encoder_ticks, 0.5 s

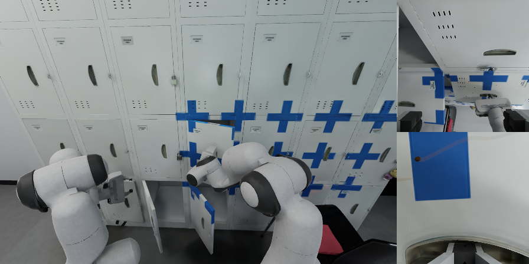R joints 27 5 3 -125 -106 121 90, 599 -97 379, 89 -43 -16, 13 -11 99, 0. L joints 33 6 5 -141 -81 93 102, 456 398 281, 52 -84 -14, 7 -12 99, 78. Camera -294 -50 1015, 89 5 -45, 5 -100 -1
2357,2110,2085,623,840,3427,3067,0,2422,2114,2102,442,1125,3108,3208,78

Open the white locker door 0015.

2452,2146,2166,669,1118,3111,3012,0,2422,2114,2102,442,1125,3108,3208,78
